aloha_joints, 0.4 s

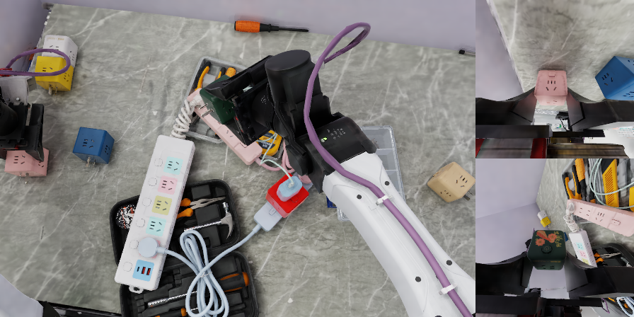R joints 34 116 101 -24 -11 85, 434 67 216, 53 59 -61, -45 -41 -79, 58. L joints 25 122 94 -61 -2 16, 335 479 46, 1 3 -100, 17 -99 -3, 60. Camera 157 -3 787, 30 5 -95, 15 -99 0
[0.439, 2.131, 1.646, -1.072, -0.029, 0.272, 0.67, 0.594, 2.018, 1.757, -0.415, -0.191, 1.482, 0.65]

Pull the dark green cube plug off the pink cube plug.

[0.439, 2.131, 1.646, -1.072, -0.029, 0.272, 0.50, 0.595, 2.010, 1.756, -0.408, -0.193, 1.481, 0.50]
